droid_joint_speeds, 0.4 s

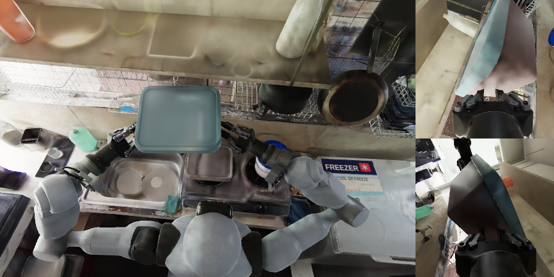R joints 32 32 -1 125 44 -32 -42, 331 7 713, 48 88 4, 26 -19 95, 26. L joints 92 -7 -138 -122 -43 31 63, 310 241 711, 83 -56 -7, -24 -25 -94, 25. Camera -81 17 1282, 53 3 -85, 8 -100 2

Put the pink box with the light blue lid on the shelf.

[0.80, 0.49, -0.44, -0.64, -0.03, -0.09, -0.09, 0.71, -0.09, 0.57, -0.20, 0.79, 0.38, 0.00, 0.48, 0.71]
